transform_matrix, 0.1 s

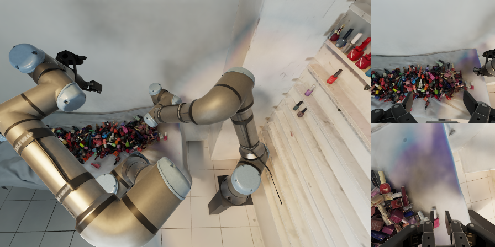R 494 70 219, 4 -9 -100, -26 -96 7, 23. L 370 366 628, 49 2 -87, -2 -100 -3, 87. Camera -188 -29 1145, 57 -4 -82, -6 -100 0
right matrix: 0.964 -0.263 0.041 0.494 -0.258 -0.962 -0.088 0.070 0.062 0.074 -0.995 0.219; gripper: 0.023
left matrix: 0.869 -0.021 0.494 0.370 -0.035 -0.999 0.019 0.366 0.493 -0.034 -0.869 0.628; gripper: 0.087

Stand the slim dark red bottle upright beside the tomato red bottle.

right matrix: 0.989 -0.147 -0.011 0.520 -0.147 -0.989 -0.014 0.137 -0.009 0.015 -1.000 0.154
